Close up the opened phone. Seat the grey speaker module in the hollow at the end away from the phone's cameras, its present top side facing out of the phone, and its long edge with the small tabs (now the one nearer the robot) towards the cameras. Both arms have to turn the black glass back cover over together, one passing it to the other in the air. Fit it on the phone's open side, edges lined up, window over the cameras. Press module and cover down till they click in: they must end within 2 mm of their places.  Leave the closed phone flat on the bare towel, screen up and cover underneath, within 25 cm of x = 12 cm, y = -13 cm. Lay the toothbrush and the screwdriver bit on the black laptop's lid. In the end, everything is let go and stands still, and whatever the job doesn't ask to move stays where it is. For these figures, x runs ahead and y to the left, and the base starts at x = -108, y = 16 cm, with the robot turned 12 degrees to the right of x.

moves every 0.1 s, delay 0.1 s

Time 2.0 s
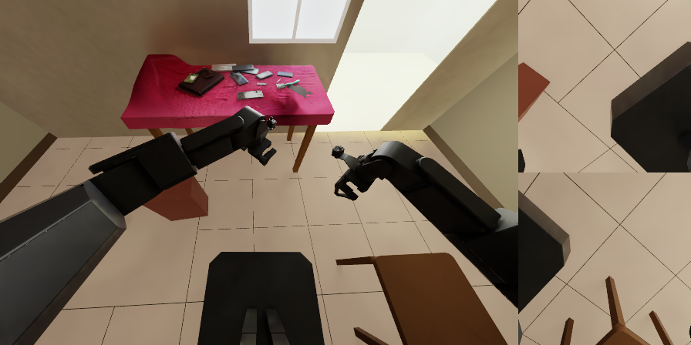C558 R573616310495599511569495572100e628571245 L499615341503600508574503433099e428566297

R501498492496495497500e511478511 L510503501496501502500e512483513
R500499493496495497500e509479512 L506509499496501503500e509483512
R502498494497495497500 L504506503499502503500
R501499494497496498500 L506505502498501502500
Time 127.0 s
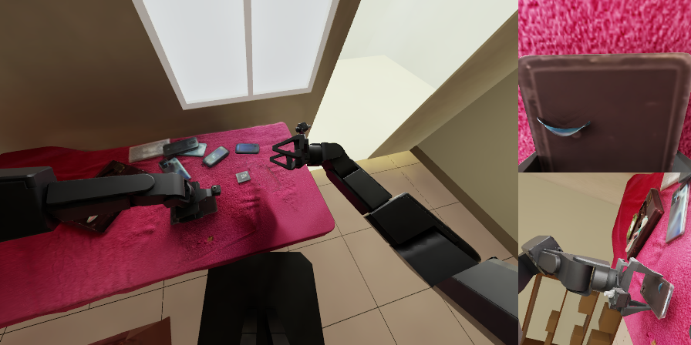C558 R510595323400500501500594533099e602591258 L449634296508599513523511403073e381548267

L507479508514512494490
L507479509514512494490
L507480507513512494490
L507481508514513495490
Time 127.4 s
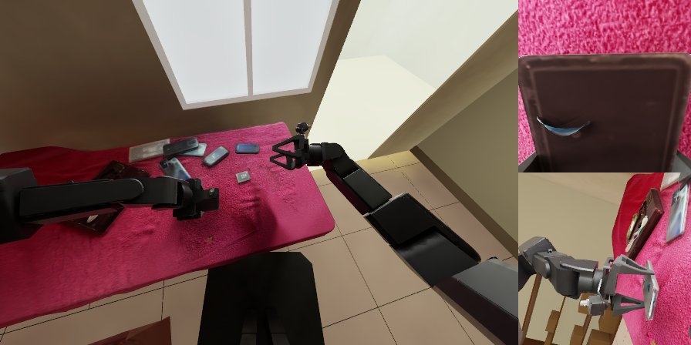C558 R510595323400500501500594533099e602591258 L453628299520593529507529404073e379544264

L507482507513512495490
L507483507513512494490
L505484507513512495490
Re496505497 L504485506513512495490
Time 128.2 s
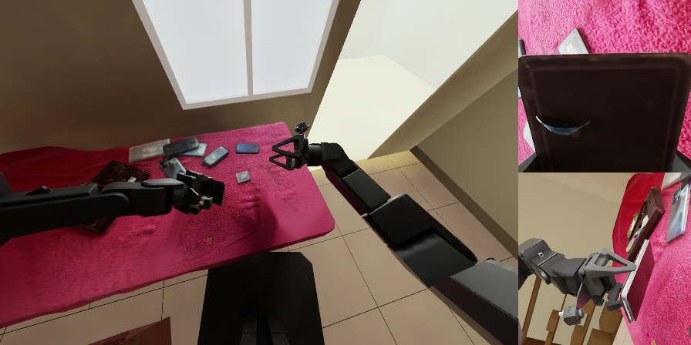C558 R510595323400500500500594533099e601592258 L462617305551571548481564426073e376541260

L503492504512510496490e496503490
L503491507512510495490
L501490510513510495490
L498492512513510496490
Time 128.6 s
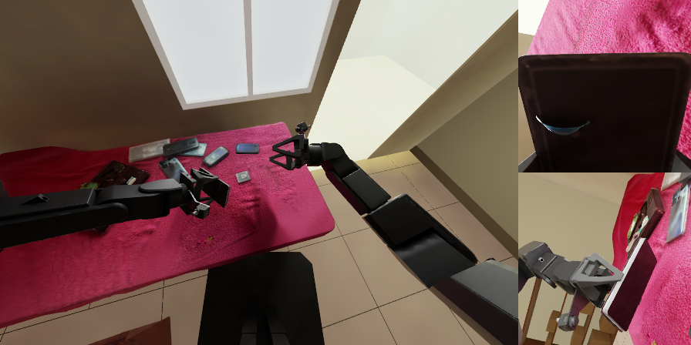C558 R510595323400500501500594533099e601592258 L468612305567556549476579443073e375542258

L498494511512510497490
L499495510513509497490
L502495509513510496490
L503496509512511496490
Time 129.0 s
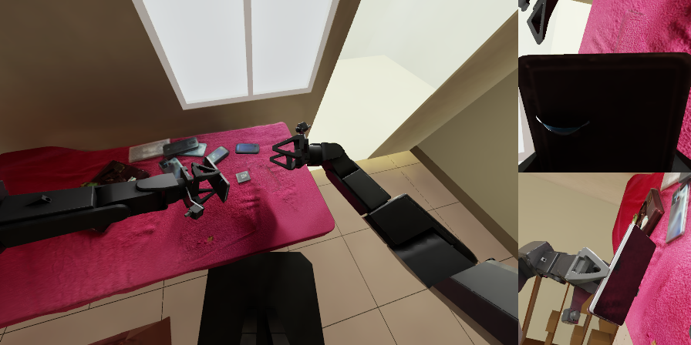C558 R510595323400500501500594533099e601592258 L469608307579542545473589464073e375543258

L506495511512511495490
L507494511513510495490
L506494512513510496490
L506494512513511495490
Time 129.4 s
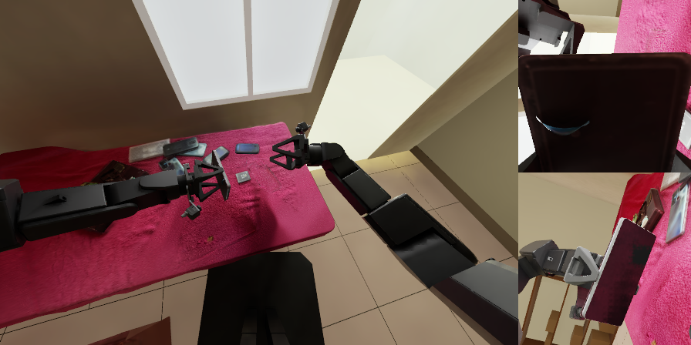C558 R510595323400500501500594533099e601592258 L474605308590528535476596485073e377546261

L506493514514510495490
L506494514513510495490
L507494513513511495490
L508495514514510496490
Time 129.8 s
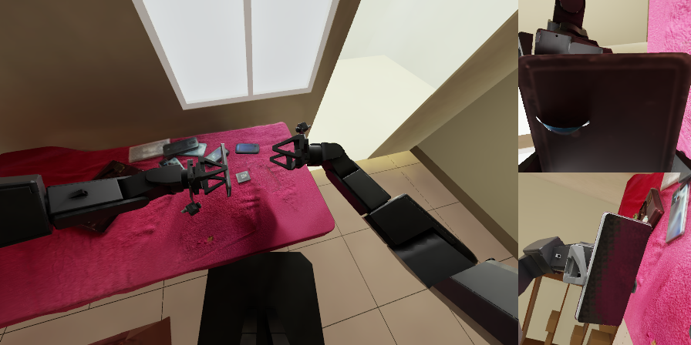C558 R510595323400500501500594533099e600593258 L478602309597513521485599507073e381551265

R487501499 L508494514514510496490
R475502498 L509492514514510495490e514516511
R478498497 L504496514509504497490e508511506
R478499496 L506495514507502497490
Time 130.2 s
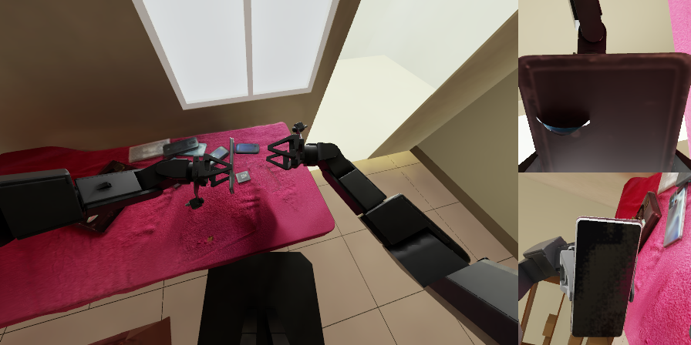C558 R504595323400500501500594533099e597594258 L483599312600504508494597525073e386556269

R479501498e485508503 L507498507508506498490
R477500497e483508504 L511496509508507497490
R484497498 L506496509505503498490
R490501498 L499496511503499500490
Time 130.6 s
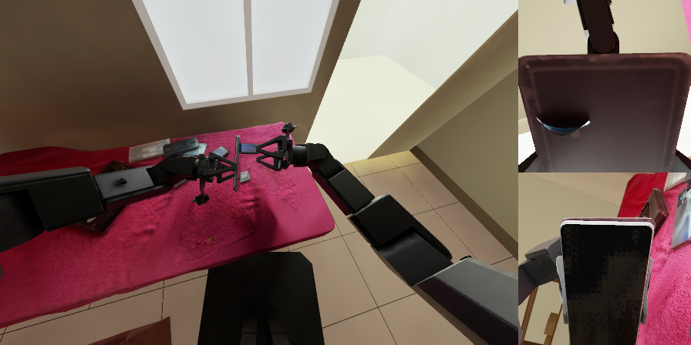C558 R498595322400499501500594533099e592596259 L486599311600500499500595531073e390559272

R490502499 L496495509503498500490
R489502498 L496495509503498500490
R487501497 L496495508
R487501498 L497496508
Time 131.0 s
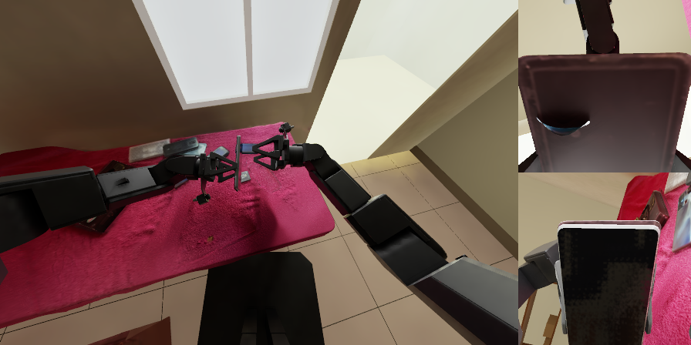C558 R495595322400500502500594533099e591597260 L486599312600500499500595532073e390559273

R488502498 L497496506
R488501498 L498498504
R491502499 L499500502
R494501499
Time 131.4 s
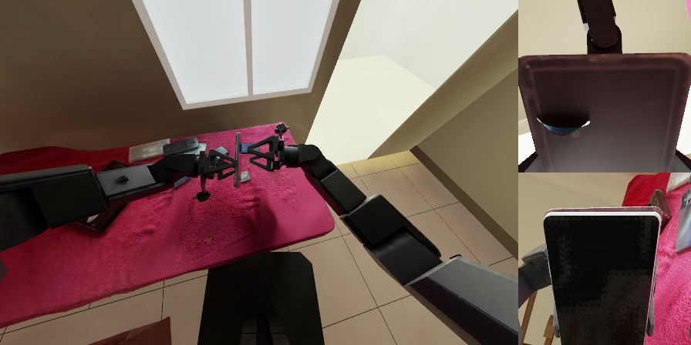C558 R492595322400500501500594533099e589597260 L486598313600500500500594534073e390559273

R496502500
R497502500
R497502500
R497502500
R497502500
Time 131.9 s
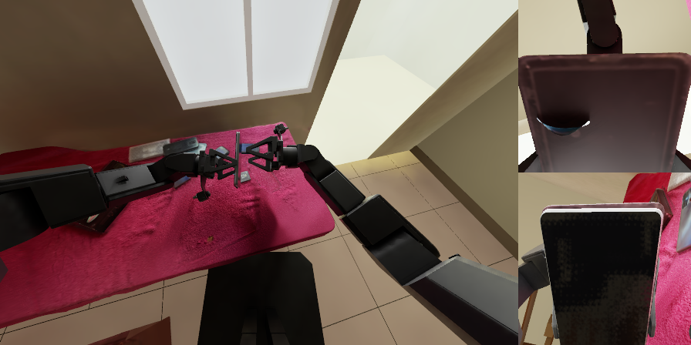C558 R492595321400500501500594533099e589597260 L486598314600500500500594534073e390559273

R498500501
hold
hold
hold
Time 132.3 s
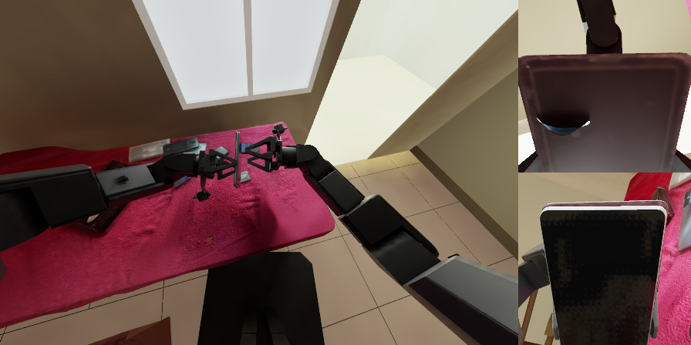C558 R491595321400500501500594533099e588597260 L486598314600500500500594534073e390559273

hold
hold
R494501501
R489501501
R488501500
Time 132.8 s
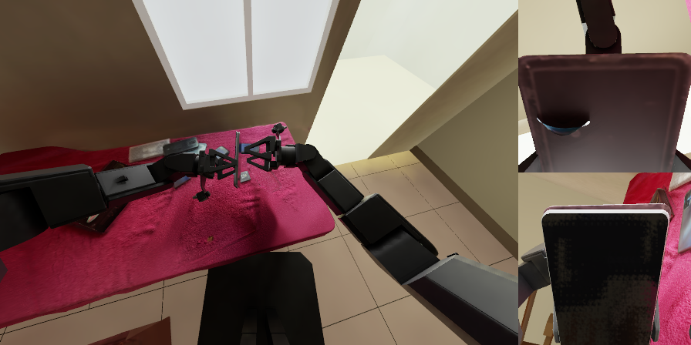C558 R489594321400499500500594534099e587597261 L486598314600500500500594534073e390559273

R494503501
R497505502
R495505502
R493504502
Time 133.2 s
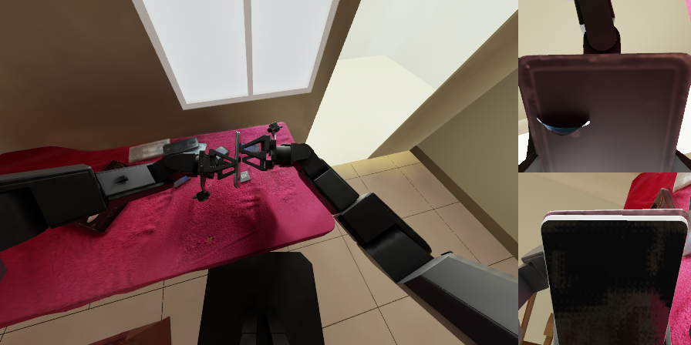C558 R486594321400499500500594534099e585598262 L486598314600500500500594534073e390559273

R492504501
R493504502
R497505502
R500505502
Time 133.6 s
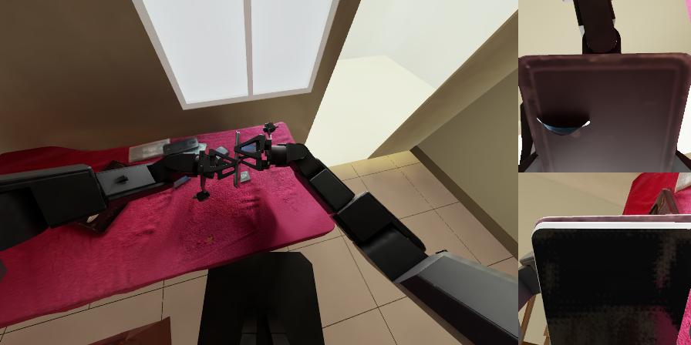C558 R484594321400499500499594534099e583598263 L486598314600500500500594534073e390559273

R501505502
R501505502
R501504501
R501504501
R501503501
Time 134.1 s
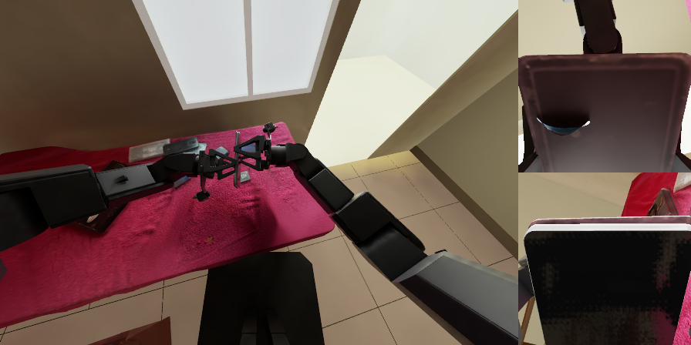C558 R484594321400499500500594533099e583598263 L486598314600500500500594534073e390559273

R501503501
hold
hold
hold
R500501500499500500460
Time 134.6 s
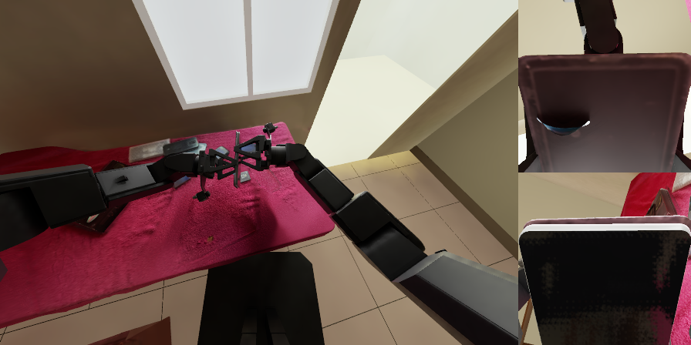C558 R484595322400500500500594533099e583598263 L486598314600500500500594534073e390559273

R500501500499500500460
R500500500500500501474
R500500500500500501485
R500500500500500500485
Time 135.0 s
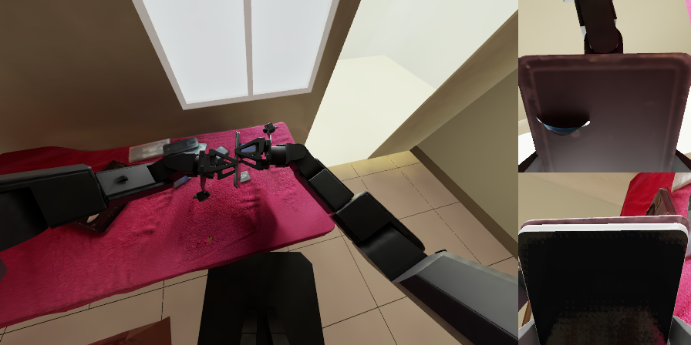C558 R484595322400500501500594533074e583598263 L486598314600500500500594534073e390559273

R500500500500500500485
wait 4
L500501500500501500527
L500501500500501500527
L500502501499500500521
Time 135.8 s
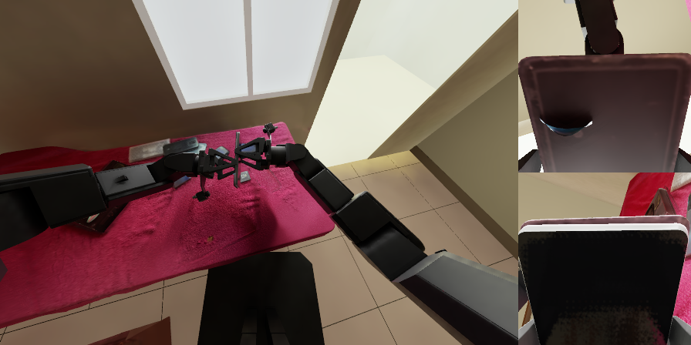C558 R484595322400500501500595532074e583598263 L486597314600500500500594535096e390558273

L500503500
L500504499
L500504498
L500503499
L501502499
L501503499
L501502499
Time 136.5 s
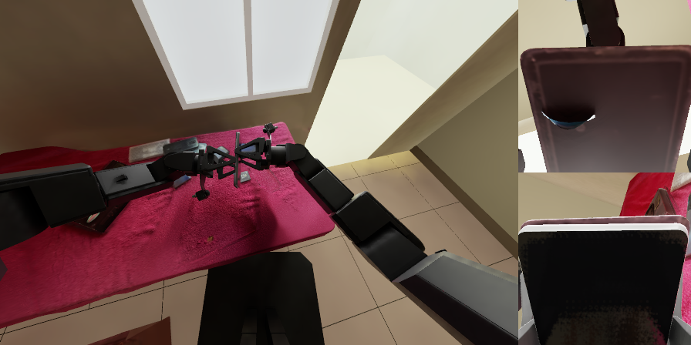C558 R484595322400500501500595533074e584597263 L486597314600500500500594534099e390558272

L501502499
L500502499
L500502499
L501502499
L500502499
hold
R507506497502498494490 L487501500
R513510494504495488490 L474501500
R513511492507494484490 L463504502
R506508490508494484490 L461505503500497502500
R499507487508492485490 L464505502
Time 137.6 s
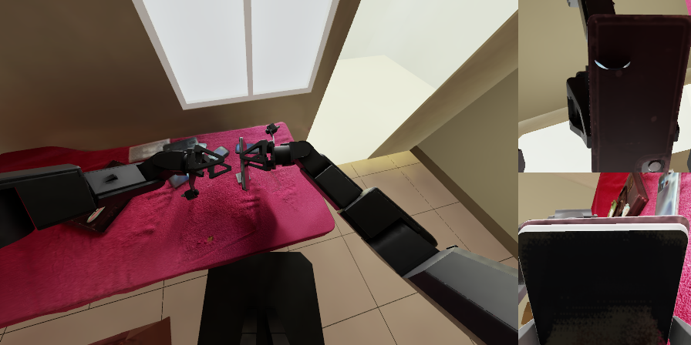C558 R489601321402521495518591538074e589594266 L475596314600499499501594535099e387555270

R497507486508492485490 L465506500
R498509488508493484490 L465507500
R500509488508493484490 L464507500
R498509488507492484490 L464506500
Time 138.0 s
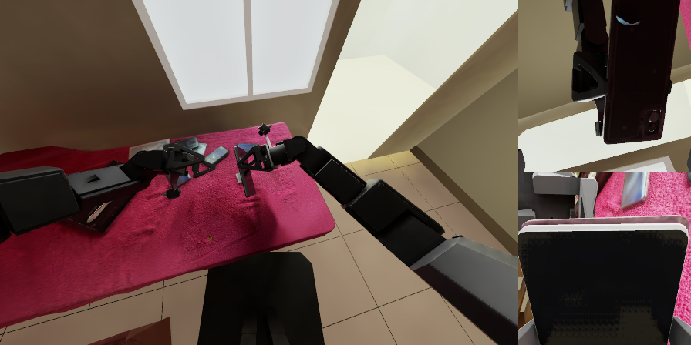C558 R488606317411545489534580548074e590589272 L462596315600498499502594535099e383553267

R497509488507492485490 L464507499
R496510489507493485490e494495512 L463507499
R496511488507493484490 L463507499
R493510487507492486490 L477506500
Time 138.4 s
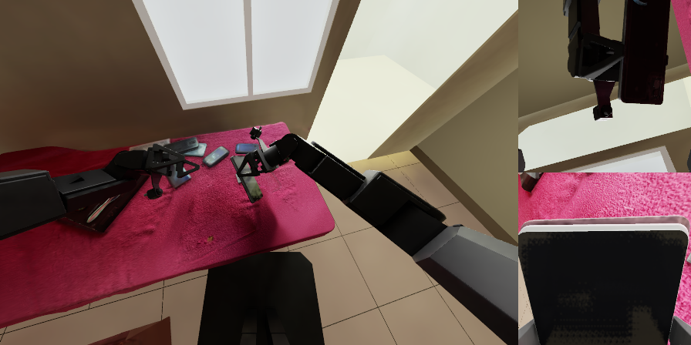C558 R489612314427567486549565558074e589585277 L449596314600498499502594534099e381551264

R489508486507491486490 L491506500
R490510487507492485490 L499503498e499505495
R490511486507492486490 L499503498
R491512487507492486490 L499502498
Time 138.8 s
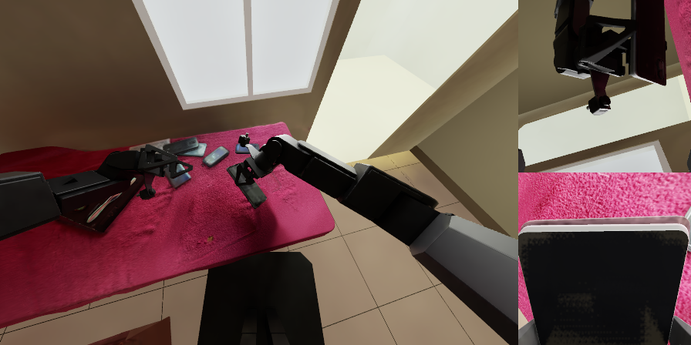C558 R488617310446583487555547568074e585581284 L446597314600500500500594534099e380551263

R491512487506492485490e482484523
R491513488506492485490e479482525
R492514489507491484490
R492519489507492484490
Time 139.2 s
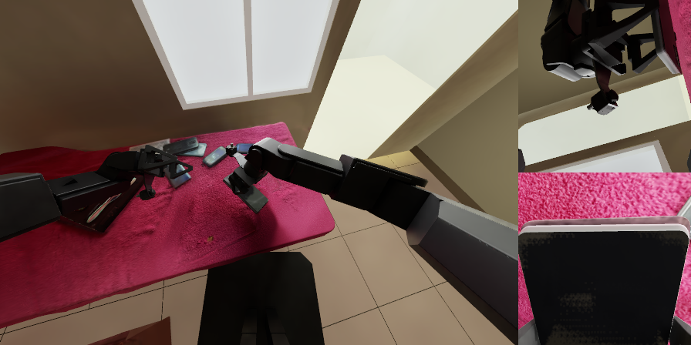C558 R486622307468594490557528577074e577576292 L446597314600500501500594534099e380551262

R492523487506492484490
R494527491506494484490e467484518
R495527494506495485490e466482518
R499518498504495489490
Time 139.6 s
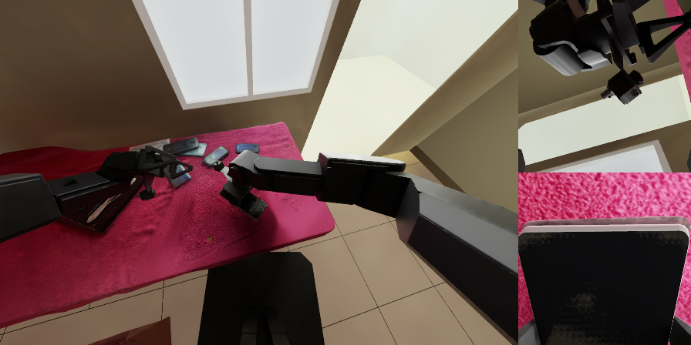C558 R484631302490599496552509585074e567572297 L446597314600500501500594534099e380551262

R498517498502498494490
R501519500502499495490e486495505
R499519498502499495490e484493506
R499513500502498496490
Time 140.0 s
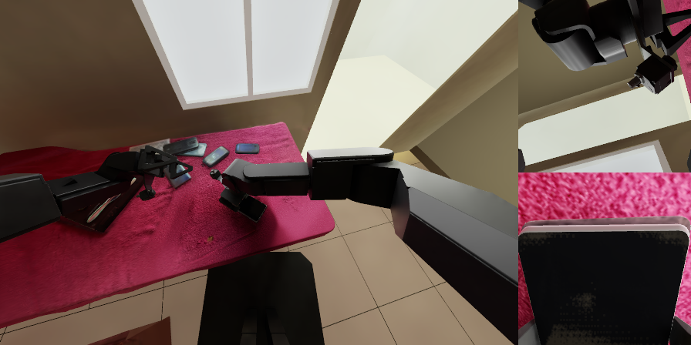C558 R484637301498600497550503586074e561569300 L446597314600500501500594534099e380551262

R498511500502499498490
R499509500
R499510499e490496503
R498511498e490495504
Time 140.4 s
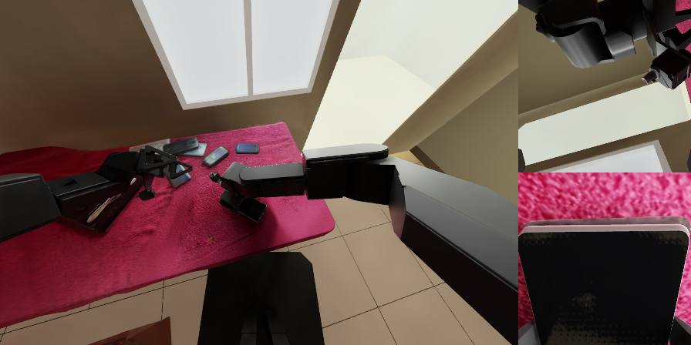C558 R483640301497600498551503586074e558567301 L446597314600500501500594534099e380551262

R500509501
R499508502
R499507500
R498505498
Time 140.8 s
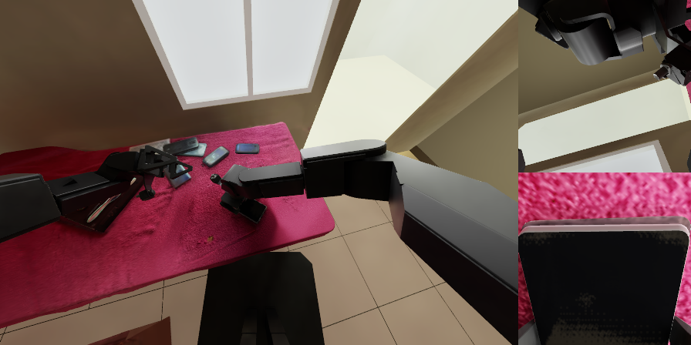C558 R484642302499600500550501586074e556566301 L446597314600500501500594534099e380551262

R498504497
R498504496
R498504497
R498504496
R499504497
R500503499
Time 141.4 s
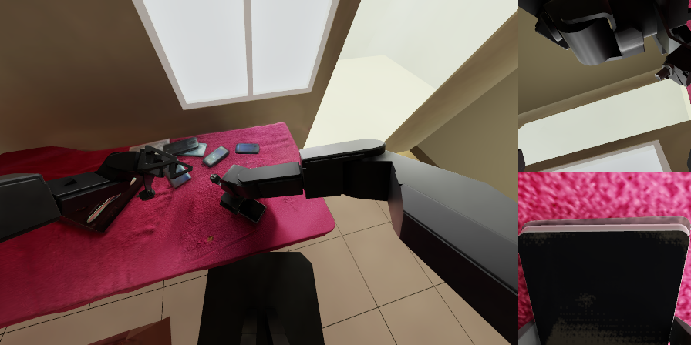C558 R483642302499600500550501587074e556566301 L446597314600500501500594534099e380551262

R500503499
R500503498
R499503498
R499502498
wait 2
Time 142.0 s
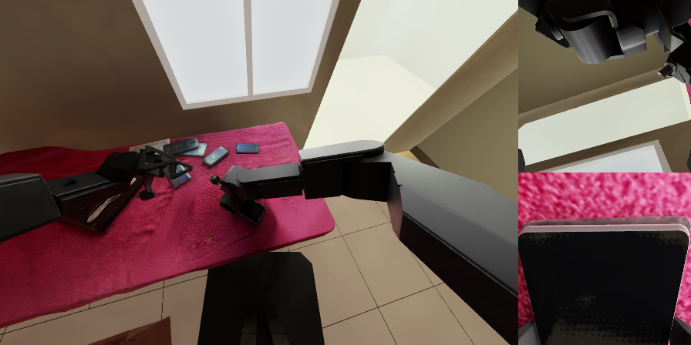C558 R483642301499600499550501587074e555566301 L446597314600500501500594534099e380551262

R500501500500500499527
R500501500500500499527
R500501501500500500520
R502502502
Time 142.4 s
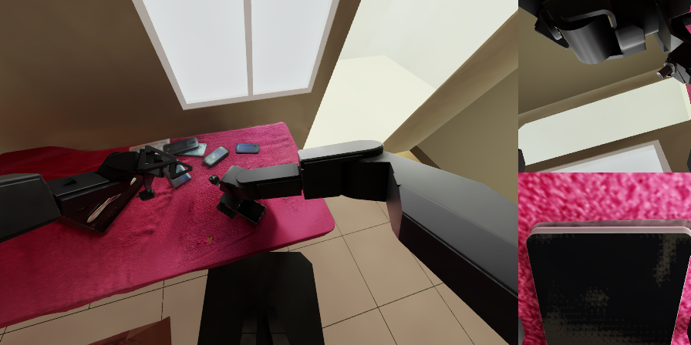C558 R483642301499600499550501587099e555566301 L446597314600500501500594534099e380551262

R503502502
R503502501
R502502501
R501494501
R501487501
R499479501
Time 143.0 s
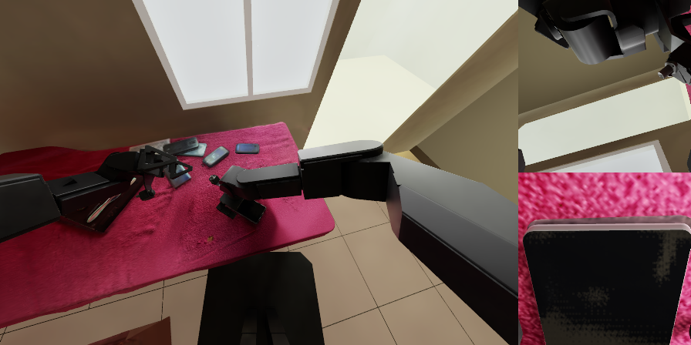C558 R484642301501600499551501586099e555565302 L446597314600500501500594534099e380551262

R498473501
R498469500e502476512
R497466500e501472514
R499464503502497501500
